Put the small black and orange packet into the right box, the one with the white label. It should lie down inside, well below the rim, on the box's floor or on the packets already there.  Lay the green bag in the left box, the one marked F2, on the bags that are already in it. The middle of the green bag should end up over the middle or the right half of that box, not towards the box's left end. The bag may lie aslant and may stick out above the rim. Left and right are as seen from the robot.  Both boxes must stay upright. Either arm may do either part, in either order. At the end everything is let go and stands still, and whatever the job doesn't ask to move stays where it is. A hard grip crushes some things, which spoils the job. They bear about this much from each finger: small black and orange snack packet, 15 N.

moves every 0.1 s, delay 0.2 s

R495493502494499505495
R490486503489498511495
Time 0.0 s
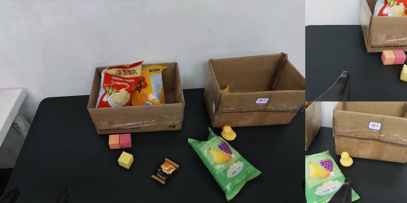C548 R582603293496534594599490508100 L440609291504534594600497496101

R485480506484499515490
R482478509483499517490
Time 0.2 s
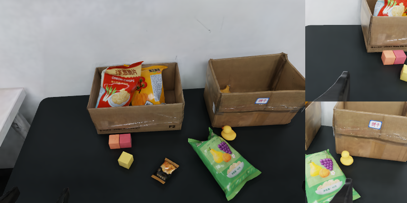C548 R581602293494538592599493509096 L440609291504534594600497496101

R481480513481500516490
R479482515480501515490
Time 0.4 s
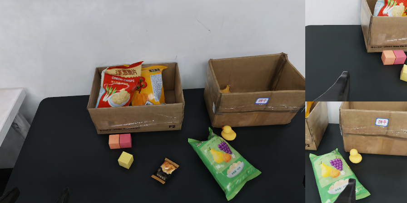C548 R579598294490546588599503510088 L440609291504534594600497496101

R477485517480502514490
R482491513486503509490
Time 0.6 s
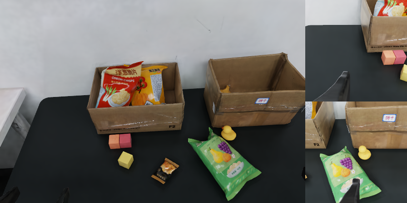C548 R576595297485554583599513510082 L440609291504534594600497496101

R483492515485504507490
R480493521483506507490
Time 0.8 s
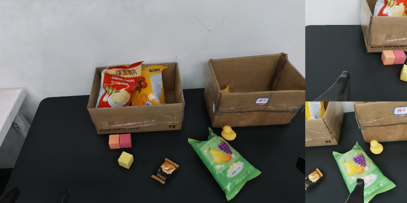C548 R572593299480560577597522508075 L440609291504533594600497496101

R474492526480507508490
R467497527480507507490
